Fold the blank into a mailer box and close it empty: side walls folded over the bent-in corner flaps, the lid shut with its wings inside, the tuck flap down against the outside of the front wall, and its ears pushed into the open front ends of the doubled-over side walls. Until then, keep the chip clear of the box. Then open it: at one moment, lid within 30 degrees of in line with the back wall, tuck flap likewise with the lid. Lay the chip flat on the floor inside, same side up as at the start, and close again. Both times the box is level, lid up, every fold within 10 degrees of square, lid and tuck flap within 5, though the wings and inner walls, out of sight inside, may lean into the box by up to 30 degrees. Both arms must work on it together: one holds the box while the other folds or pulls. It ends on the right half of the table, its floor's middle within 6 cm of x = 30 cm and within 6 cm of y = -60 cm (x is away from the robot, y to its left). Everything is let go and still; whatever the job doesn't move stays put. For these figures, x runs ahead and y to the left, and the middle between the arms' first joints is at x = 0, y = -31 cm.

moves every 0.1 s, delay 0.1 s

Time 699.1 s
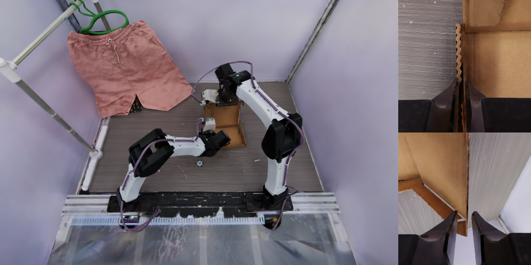C560 R538671391495592539489460591016 L509710361490560579599502511008

R502507510 L503501498
R503504509 L502501499
R503502508502501500500 L502501499
R504501507501501500495 L502501499
R504500507501501500495 L503501498
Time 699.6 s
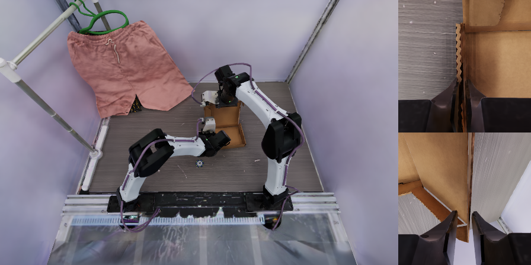C560 R538672391495592540489460591015 L509710361490560579599502511008

R504500507501501500493 L503501498
R504500507 L502501499
R504500507 L502501499
R503500506 L502501499
R502498506 L503501498
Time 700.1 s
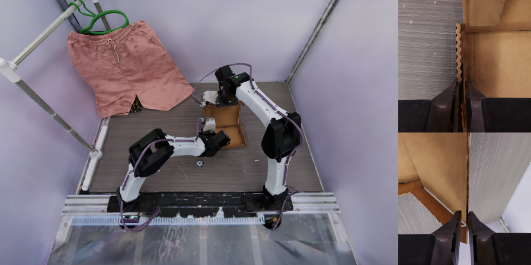C560 R539673391495592539490461591007 L509710361490560579599502511008

R500496505 L503501498
R499495504 L503501498
R498494504 L502501499
R498495503502500500495 L502501499
R499496502502500500495 L502501499
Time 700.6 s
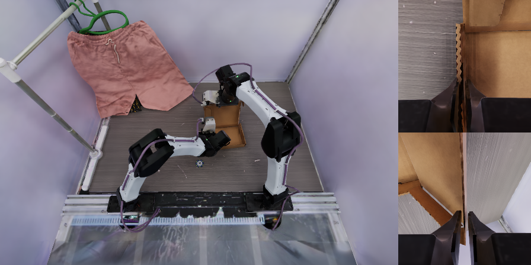C560 R539673392495592540491460591003 L509710361490560579599502511008

L503501498
L503501498
L502502498
L502501499
R500499500501500500506 L502501499
L502501499
L503501498
L503501498
L503501498
L502501499
L502501499
L502501499
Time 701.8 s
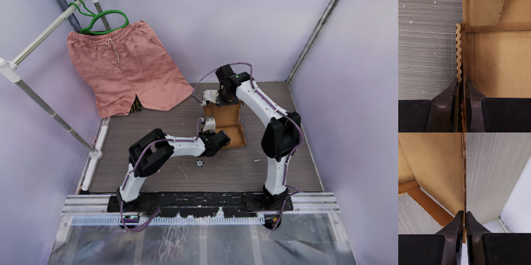C560 R539673393495591541490459591001 L509710361490560579599502511008

L503501498
R501499498 L503501498
R501499498 L502501498
R501499498 L502501499
R501499498 L502501499
R500499498 L502501499
R500499498 L502501498
R501499498 L503501498
R501499498 L503501498
R501499498 L502502499
R500499498 L502501499
R500499498 L502501499
R501499498 L503501498
R501499498 L503501498
R501499498 L503501498
R500499498 L502501499
L502501499
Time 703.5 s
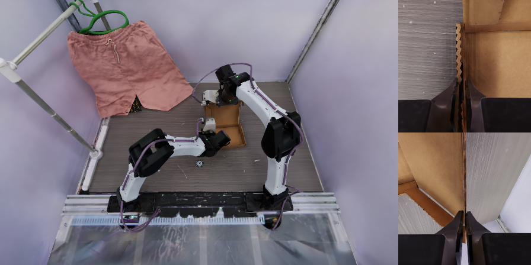C560 R539673393495591541490459591001 L509710361490560579599502511008

L502501499
L502501498
L502501498
L502501498
L502501499
L501500498499502500490
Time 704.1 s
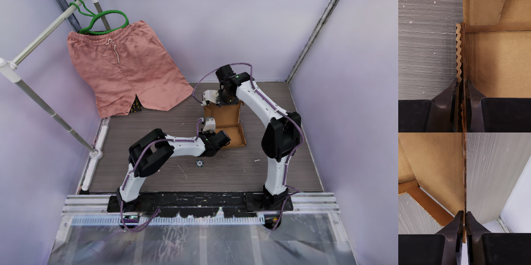C560 R539673393495591541490459591001 L509710361490560579599502511008

L500498498
L500499498499502499520
L500499498499501500520
L500499498499502499518
L506500498498502497500
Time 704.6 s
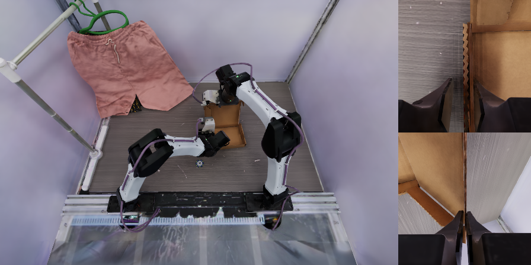C560 R540673393495591541490459591001 L507710361488559580599505511026

L505500499498502497500
L505500498498502497500
L504494497498502498500
L504487496497502498500
L504479498498502498500
L505471500499501497500
L506465502504500497519
L506458504510498497519
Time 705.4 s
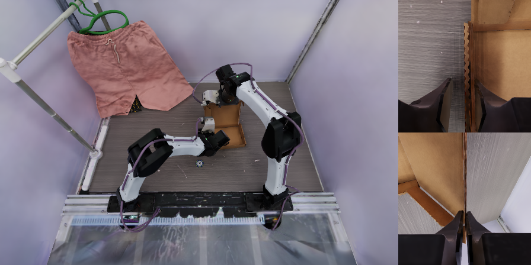C560 R540673393496591541490459591001 L507710360488562578599507510032

L510450509515497495513
L516444512520497493500
L519441521526498493517
L520439529530497492517
L520440534531497491513
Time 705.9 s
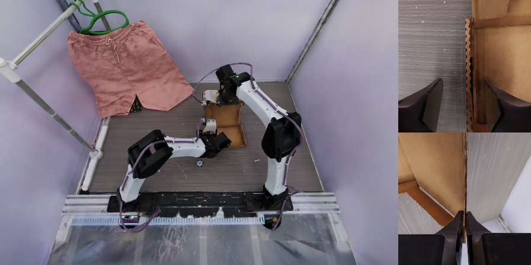C560 R540672393496591541491459591001 L508707360487555583599509509061

L516446529526497491500
L513453526525496492500
L509460523523496494500
L507464523522495495500
L506466520520495495500
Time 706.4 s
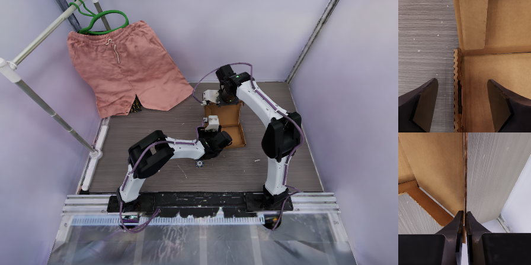C560 R540672393496591541491459591001 L511703366490540591599507508062

L505468516516495495500
L503469512513495494500
L501471509510495494500
L500472508509495494500
L501471508509494494500
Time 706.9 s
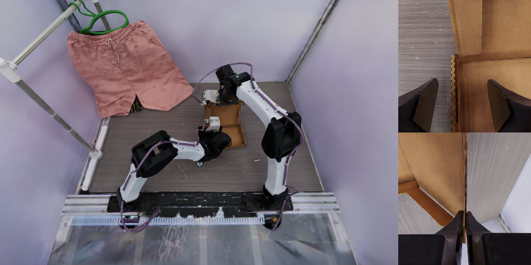C560 R540672393496591541491459591001 L511704368490536593599509508062

L502470508509495494500
L502470508509495493500
L502470509509494493500
L502470509509494493500
L503471508509495493500
L504472507508496493500
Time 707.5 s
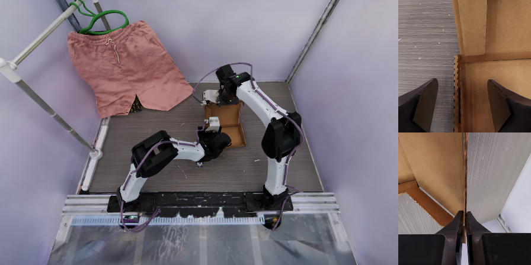C560 R540672393496591541491459591001 L510703368488534593599508510062

L505476506506497494500
L505480504504499495500
L505483503502500496500
L504489501
L502496500
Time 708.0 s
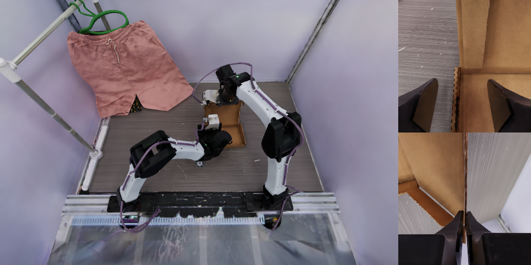C560 R540672393496591541491459591001 L511696370487529595599502513062

L501503499
L499506499
L499506499
L499506499
L499506499
L499506499
L500505499
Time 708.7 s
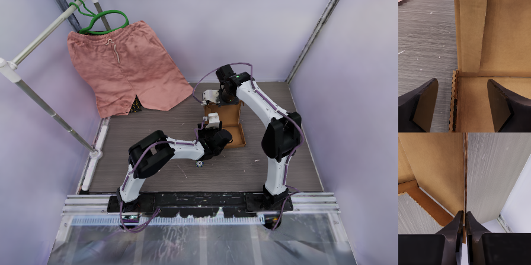C560 R540672393496591541491459591001 L511695370487528595599501513062

L500505499
L500505499
L501504499
L501504500
L500503500
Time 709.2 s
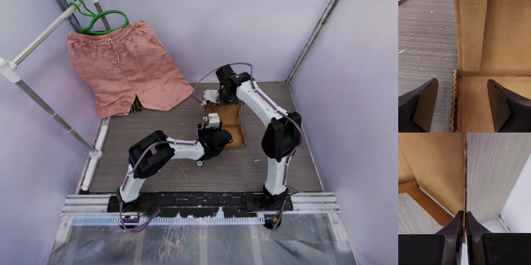C560 R540672393496591541491459591001 L511695370487529595599502513062

L500503500
L500503500
L500503500
L500499508502500501500
L500495514503501501500
L501495515504501501500
L500495517504501500500
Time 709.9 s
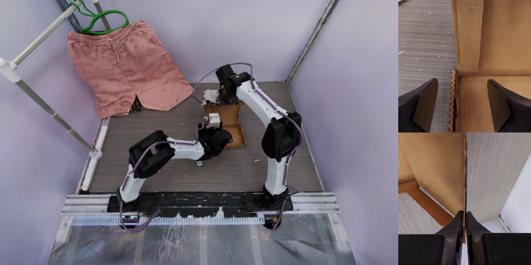C560 R540672393496591541491459591001 L512695371488528595599503512062

L499495518504500500500
L499496518503500500500
L500497513
L501498511
L501499509
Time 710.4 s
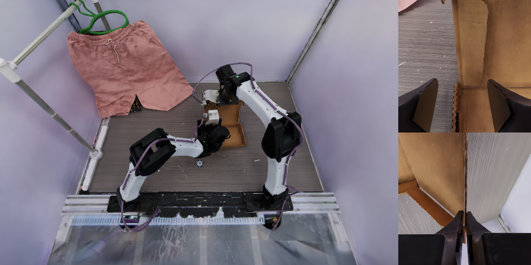C560 R540672393496591541491459591001 L510695376487526596599504512062

L501500510
L500501511
L500501512
L500501512
L501499510
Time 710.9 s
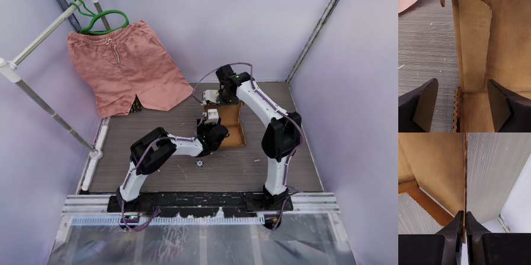C560 R540672393496591541491459591001 L510696378488526596599504512062

L502498507
L502497506
L503497505
L503497505
L502497505
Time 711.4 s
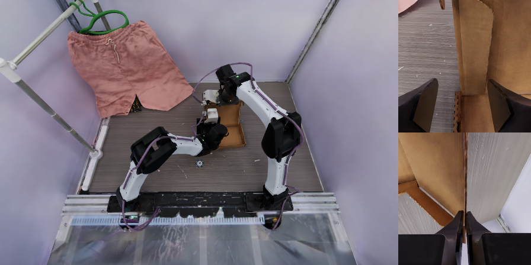C560 R540672393496591541491459591001 L510696379488526596599504512062

L502498504
L500498503
L500499502
hold
hold
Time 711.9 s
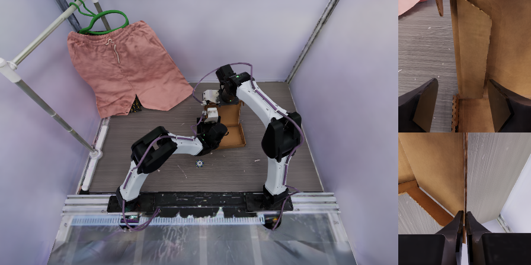C560 R540672393496591541491459591001 L510695380488525596599502512062

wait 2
L500501500499500500500
L499500501498500499500
hold
L498501500
L496501499
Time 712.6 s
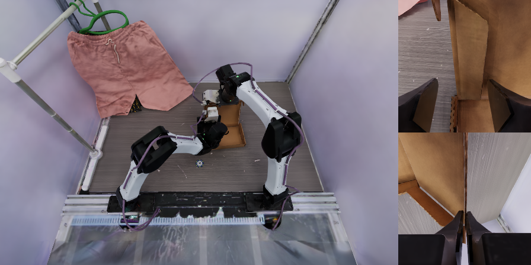C560 R540672393496591541491459591001 L510695380489525596599502511062

L495500499
L493500499
L492500498
L492500497
L492500497
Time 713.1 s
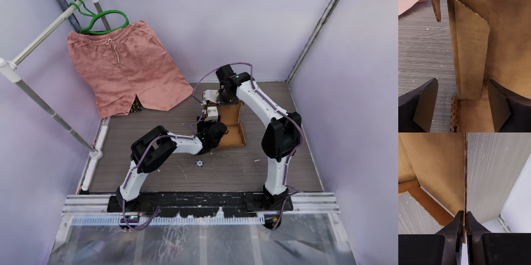C560 R540672393496591541491459591001 L510695381489526596599502511062

L492500496
L491500495
L491499495
L492498494
L494494495
L494493494
L494492493
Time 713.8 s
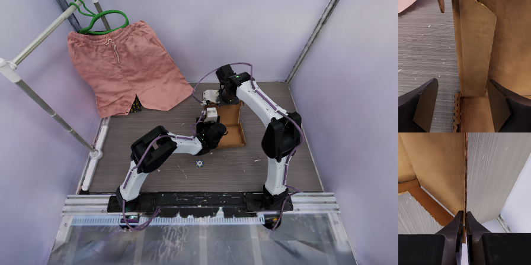C560 R540672393496591541491459591001 L509697380489527596599503511062

L495491493
L494489492
L493488490
L490488488
L490488488
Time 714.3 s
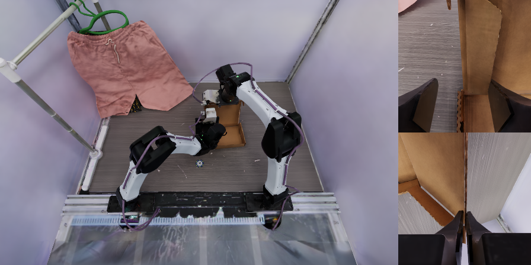C560 R540672393496591541491459591001 L508697379488527596599503511062

L491490490
L491490491
L490491492
L489491491
L489490492
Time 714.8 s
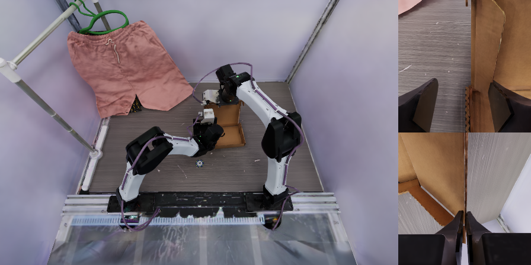C560 R540672393495591541491459591001 L505696377488528595599504511063

L493490493
L495490495502499498500
L498490496502499498500
L498490496502499498500
L497490496502499498500
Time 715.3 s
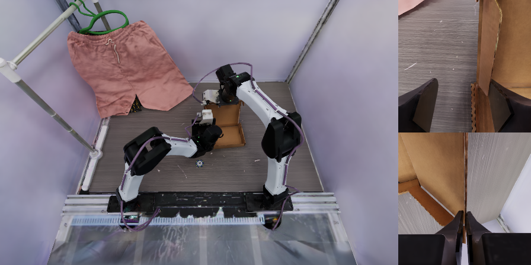C560 R540672393495591541491459591001 L504696376488528595599504511063

L497490496502499498500
L497491497502499498500
L498492499502499498500
L499496500
hold
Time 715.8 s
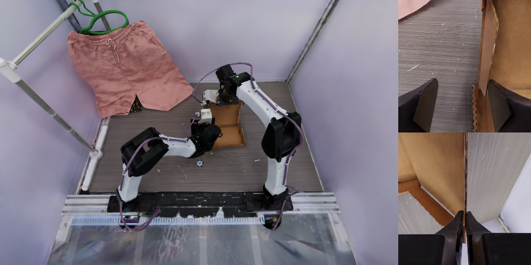C560 R540672393495591541491459591001 L503693376488526596599502512063

L498502499
L499502499
L500502499
hold
hold
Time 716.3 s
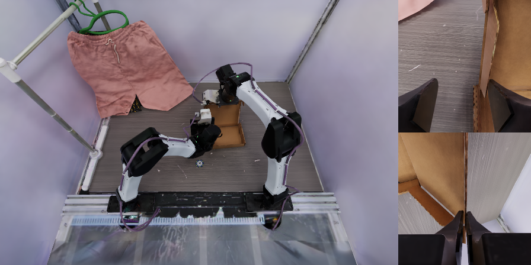C560 R540672393495591541491459591001 L502693376487526596599502512063

hold
L502501495499499501500
L504500490
L505499478498498502500
L507497468496499503500
L511498462491499503500
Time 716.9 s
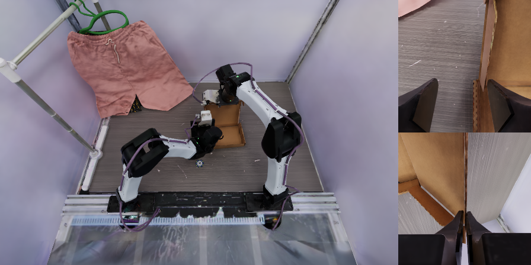C560 R540672393495591541491459591001 L504694371486527595599503513063

L512497463488499502500
L509498473488498501500
L507498479489498501500
L505499482490498502500
L508498484491500501500
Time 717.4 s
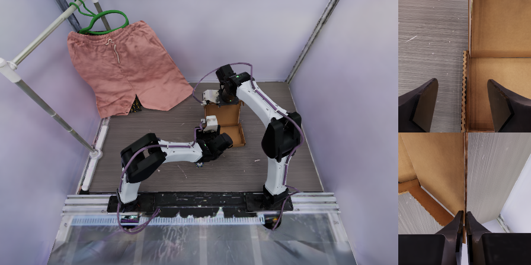C560 R540672393495591541491459591001 L508693361485537592599504515063

L511498484492501500500
L510502485492502501500
L509503488493502501500
L511501493496502500500
L512500498498503500500
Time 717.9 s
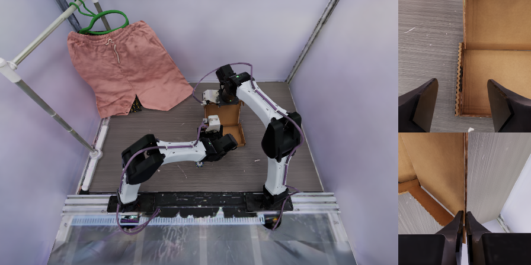C560 R540672393495591541491459591001 L511690358486541590599502515063

L510501499498503500500
L509502499498503501500
L509502499498502501500
L509502499498502501500
L509502499498502501500
L508504498498503501500
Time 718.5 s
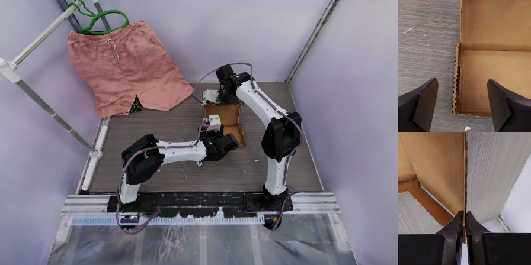C560 R540672393495591541491459591001 L513689358487540590599500515063

L506506498497502502500
L503508497497502503500
L501507498498501503500
L499505499
L498501499
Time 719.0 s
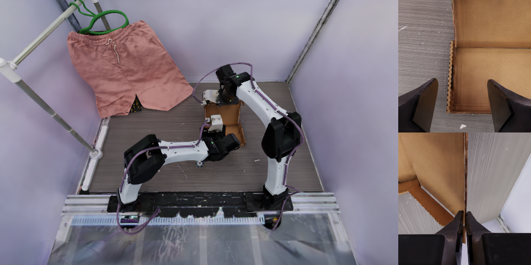C560 R540672393495591541491459591001 L514690358488542590599501513063

hold
hold
hold
hold
L500499496496508501500
L501498492493515502500
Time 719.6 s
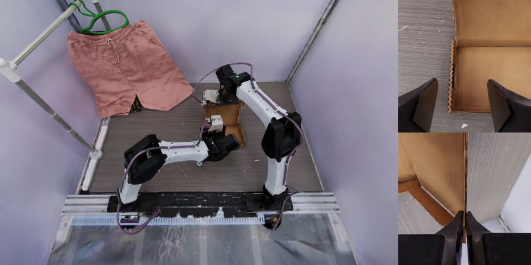C560 R540672393495591541491459591001 L514691357488543590599503512063

L499497488490521502500
L499490487490523500500
L500483489490522497500
L499483490491521497500
L496488491490521498500
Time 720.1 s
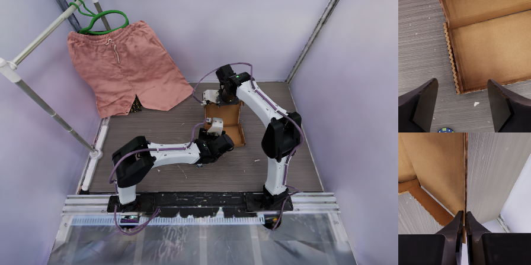C560 R540672393495591541491459591001 L513691350508555583599509485063

L494492490490521499500
L494493488490521499500
L495492488490521499500
L495491487490521499500
L494492486489522500500
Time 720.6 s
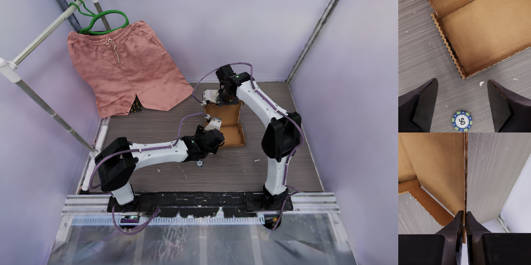C560 R540672393495591541491459591001 L511689346525566571592507461063

L490494485489521501500
L488496484489521502500
L488501483489521505500
L488505483490520508500
L490508483490520510500
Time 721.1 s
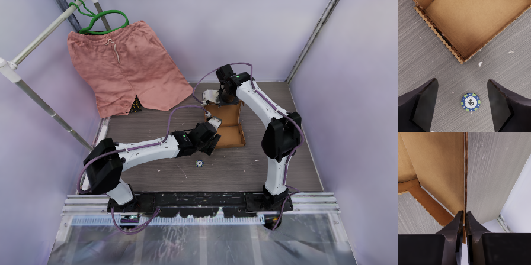C560 R540672393495591541491459591001 L507688341535576554580506440063

L492507484491520510500
L495504487491520509500
L496505490491520509500
L496508489491520510500
L494510488491520510500
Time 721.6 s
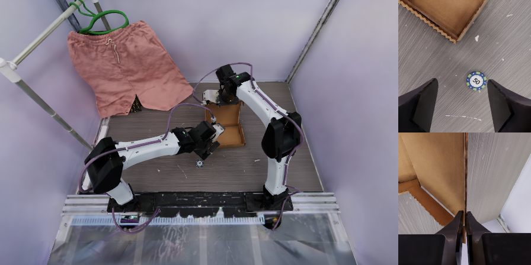C560 R540672393495591541491459591001 L504691335534586538563509423063

L494510487490520510500
L494509487490519510500
L495509488490519510500
L494509487490519510500
L493509487490519510500
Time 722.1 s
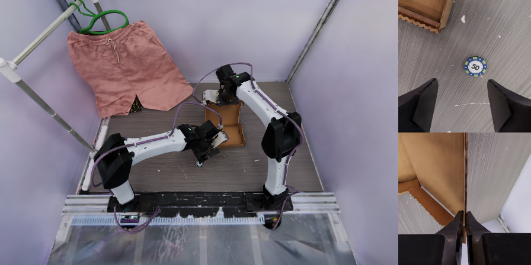C560 R540672393495591541491459591001 L502695331527594521542508410063

L494508487491517509500
L495506489492514507500
L496505489492513506500
L498505490493512506500
L500505490493512505500
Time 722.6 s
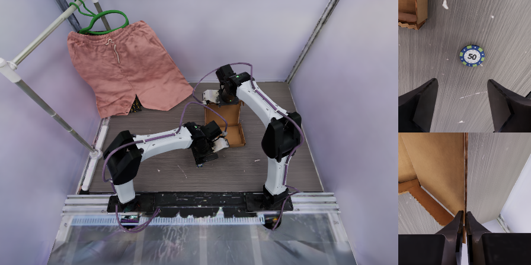C560 R540672393495591541491459591001 L500698329519598510525505403063

L502503492495508503500
L504501494496504500500
L504499495497501498500
L504498497497500498500
L504499497497500498500
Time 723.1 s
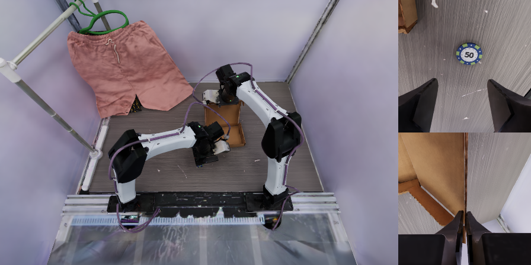C560 R540672393495591541491459591001 L499699328516598507520504402063

L504499497497500498500
L504499497497500498500
L504499496497500498500
L503500497
L502500498
hold
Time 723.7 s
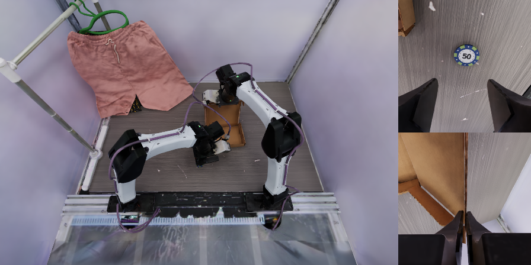C560 R540672393495591541491459591001 L500698327517598505519501402063

hold
hold
hold
hold
L503508502502499499494
L505515503502499498494
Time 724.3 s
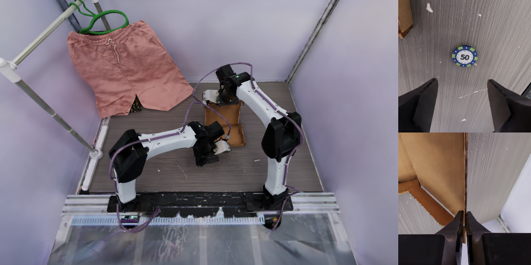C560 R540672393495591541491459591001 L501699327518598504519501402062

L507519504503499497495
L504522502502499498500
L501522499
L499520498
L499518498
